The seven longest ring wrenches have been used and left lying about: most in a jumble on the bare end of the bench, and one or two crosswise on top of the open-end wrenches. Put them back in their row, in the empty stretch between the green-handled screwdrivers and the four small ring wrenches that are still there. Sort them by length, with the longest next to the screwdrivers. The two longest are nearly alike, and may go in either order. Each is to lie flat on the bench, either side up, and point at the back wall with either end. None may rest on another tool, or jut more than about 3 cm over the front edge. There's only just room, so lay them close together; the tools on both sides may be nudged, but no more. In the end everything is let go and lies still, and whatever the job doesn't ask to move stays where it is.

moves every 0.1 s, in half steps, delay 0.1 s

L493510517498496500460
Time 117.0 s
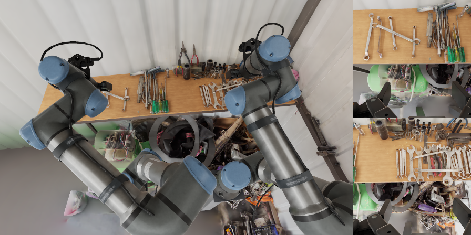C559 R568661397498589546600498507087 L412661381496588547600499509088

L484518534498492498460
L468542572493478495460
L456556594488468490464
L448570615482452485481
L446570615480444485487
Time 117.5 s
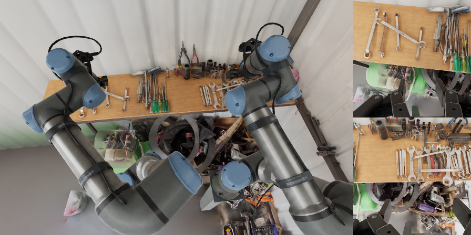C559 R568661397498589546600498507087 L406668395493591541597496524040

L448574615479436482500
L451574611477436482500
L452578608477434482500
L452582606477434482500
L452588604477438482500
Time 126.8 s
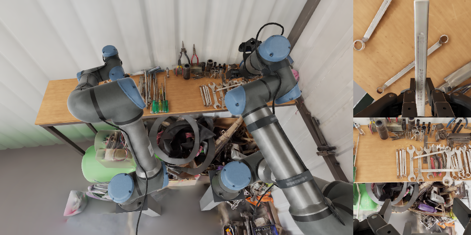C559 R568661397498589546600498507087 L412740449497600501563501578018

L648496500500558498490
L648496500500560500490
L648496500500558500490
L650496503500556500490
L650496503500552498490
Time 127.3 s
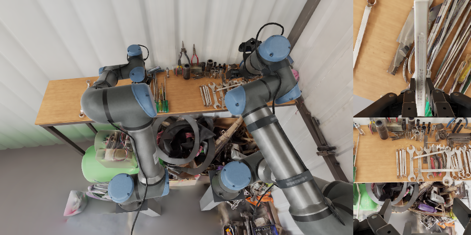C559 R568661397498589546600498507087 L446740449499600501591501542018

L651504505498546498490
L651510507498540498490
L633530516500528500490
L614544523500520500490
L568550528500508500490
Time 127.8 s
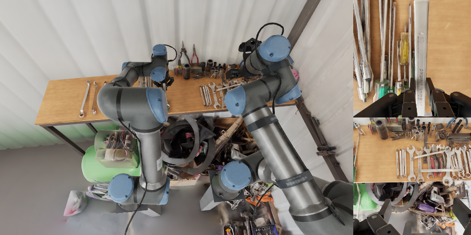C559 R568661397498589546600498507087 L476742450500600500599500513018

L534542526
L506522515
L503508507
L502498502
L502498502
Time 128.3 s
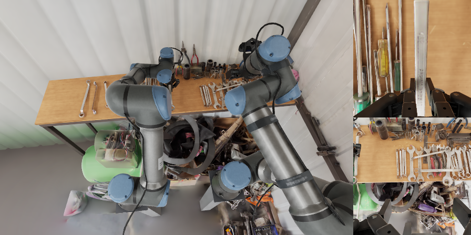C559 R568661397498589546600498507087 L485750454500600499600500509018

L502498502
L502498502
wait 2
L504500503
L506502501
L504512501
L500520500
L498536500
L498542500
L498544498
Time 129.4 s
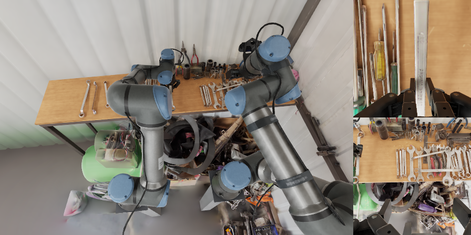C559 R568661397498589546600498507087 L485754455500600500600500509018

L498538498
L498524498
L498514498
L498506498500500500514
L498506500500500500505
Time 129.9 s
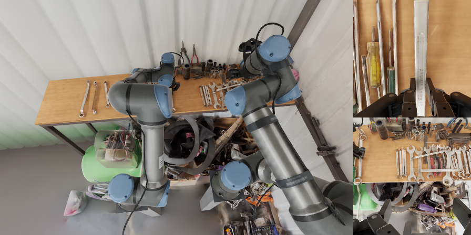C559 R568661397498589546600498507087 L485759455500600500600500509018

L500504500500500500505
hold
hold
hold
L498478500
L498454500
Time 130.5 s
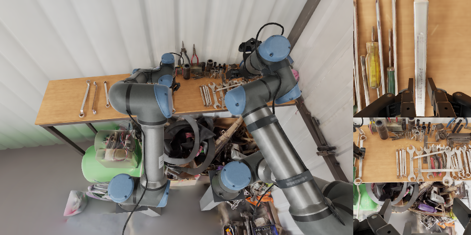C559 R568661397498589546600498507087 L485760455500600500600500509023

L472416497
L445396499
L393414496502498500518
L361446495502498500518
L335482493500496500518
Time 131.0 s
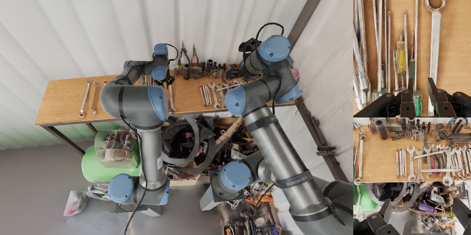C559 R568661397498589546600498507087 L473743454500600500600500510030

L335490495500498500505
L337498493
L337498493500498498500
L337498493
L335498493500496498500
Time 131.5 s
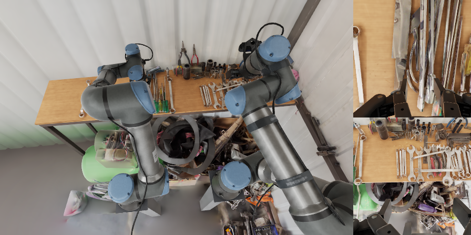C559 R568661397498589546600498507087 L440742453500600500599499511041

L337498491
L337498493500496498500
L337498493
L335500493500496498500
L337500493
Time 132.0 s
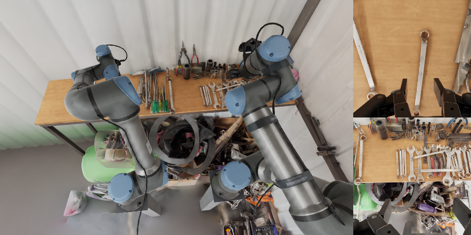C559 R568661397498589546600498507087 L402741452502600501599498514041

L337502493500496500500
L337502493
L335506493
L359524495
L383544495
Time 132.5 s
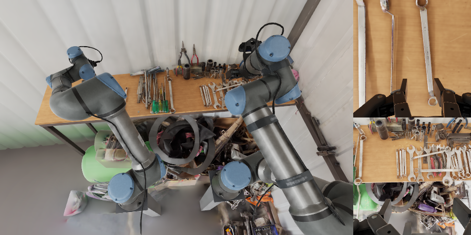C559 R568661397498589546600498507087 L365741451502600501599498516041

L440556496
L472554497
L500534498
L500516498
hold
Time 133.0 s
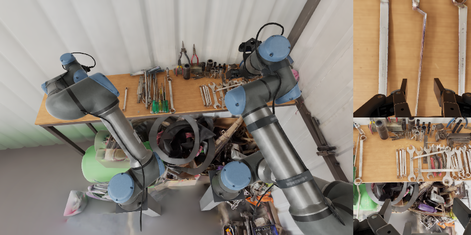C559 R568661397498589546600498507087 L351752450502600501599498516041

hold
L500510498500498500500
L500518500
L500516500
L500516500
L500516500
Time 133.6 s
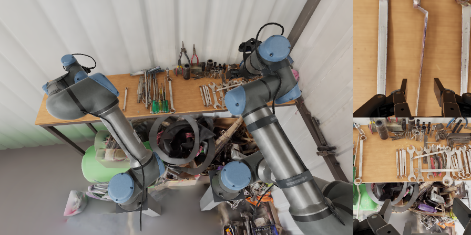C559 R568661397498589546600498507087 L351754450502600501599498517041

L500520502
L500520500
L502520500
L502518500
L500514500
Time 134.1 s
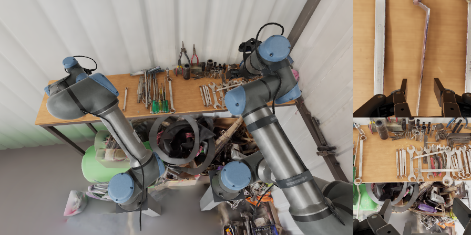C559 R568661397498589546600498507087 L351758450502600501599498517041

L500512500
L500510500
L500508500
L500504500498500500460
L500502500498500500460
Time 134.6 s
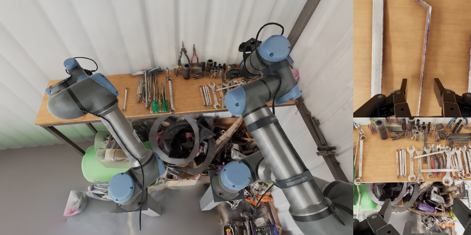C559 R568661397498589546600498507087 L351760450502600501599498517041

L500500500498500500460
L502500502500500500476
L502500502500500500477
L500500502500500500477
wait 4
L500474500
L500450500
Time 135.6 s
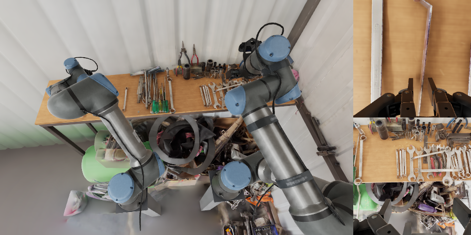C559 R568661397498589546600498507087 L351760450502600500599498517023

L521400497502514500490
L539370494502526500490
L587380490502556502490
L618414487502574502490
L636456484502594502490
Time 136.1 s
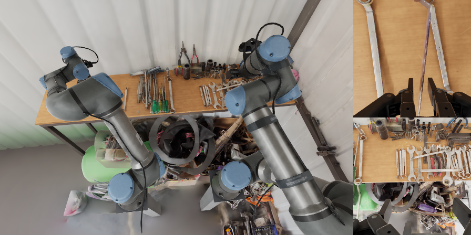C559 R568661397498589546600498507087 L361739449502600500600498495023

L632474486502598502490
L627492493501602504490
L624496500501602506490
L617496505499604508490
L616496507497604508490
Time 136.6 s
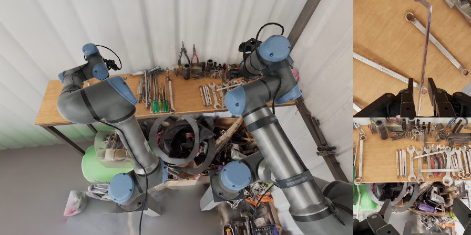C559 R568661397498589546600498507087 L390735447499600500567500426023

L616496507496604512490
L616498507494604511490
L617498505491604517490
L619496506487602518490
L623496504484600524490
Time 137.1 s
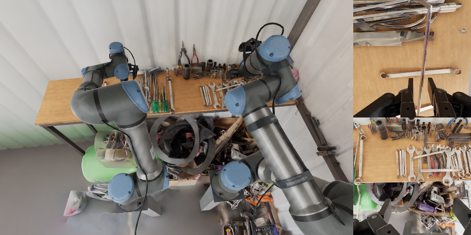C559 R568661397498589546600498507087 L416735448489599499491498400023

L625496507482596525490
L629498505477592531490
L633498508472588534490
L641498507467580539490
L645498508464574543490
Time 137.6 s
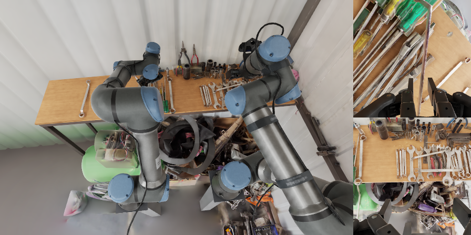C559 R568661397498589546600498507087 L442735449468595497434476429023

L653498507462564546490
L655498508460556548490
L662502511464544547490
L666506513466536545490
L653526521476522535490
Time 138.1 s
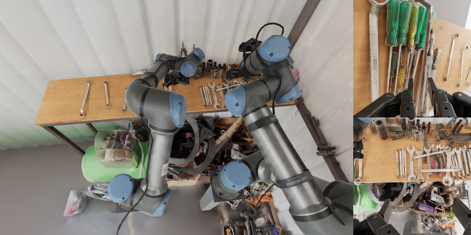C559 R568661397498589546600498507087 L481735452433574494428433483023

L635544529484514524490
L580556530494504511490
L542552525
L506530513
L503512507
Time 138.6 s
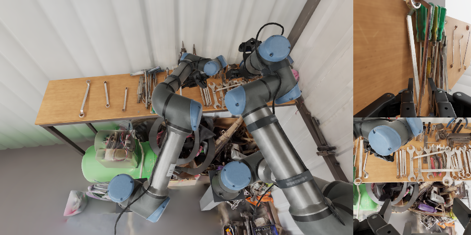C559 R568661397498589546600498507087 L502744457422563494437422496023

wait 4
L508510501
L516522501
L522532502
L524532500
L524532500
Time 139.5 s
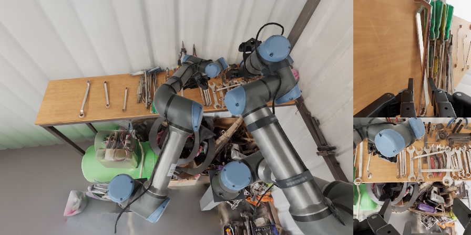C559 R568661397498589546600498507087 L505749458422563494438422496023

L524532500
L500532498
L478532498
L466528496
L471518501
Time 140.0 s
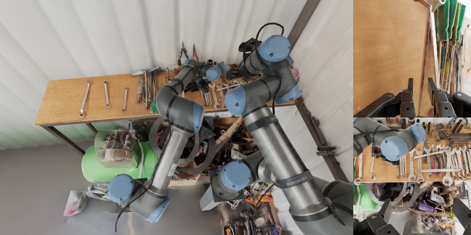C559 R568661397498589546600498507087 L506756458422563494438422496023

L484510499
L490504500
L496498499
L498496502
L500496502
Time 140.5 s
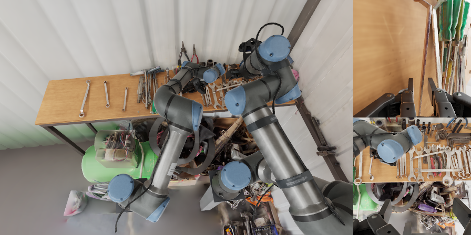C559 R568661397498589546600498507087 L502759457422563494438422496023

L500496502
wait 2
L500498500500502500514
L500498500500502500507
L506498501500502500507
L512496500
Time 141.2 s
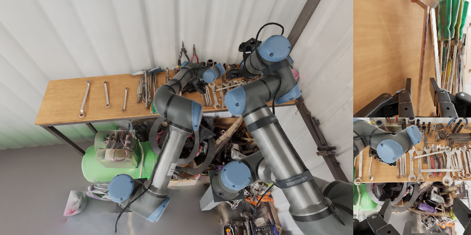C559 R568661397498589546600498507087 L502758458422563494437422496030

L520496501
L524498500
L518500499
L509502497
L501506496
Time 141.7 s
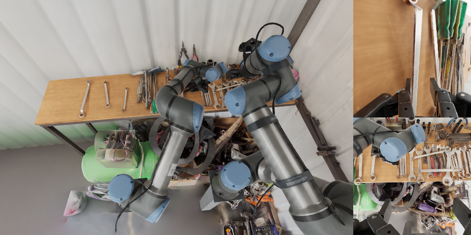C559 R568661397498589546600498507087 L506757458422563495437422496030

L502504498
L502504498
hold
hold
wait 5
R512512514498492498460 L500478500
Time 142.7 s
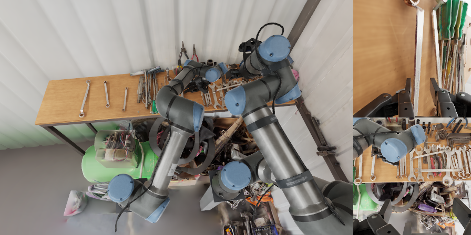C559 R568661397498589546600498507087 L506757458422563495437422496030

R524526528497486495460 L500454500
R546554554489460490460 L467422501505496495500
R556570568486440486460 L437406500508494489500
R564580576481420481473 L387430497515488480500
R559576573481414479480 L363460495520484475500
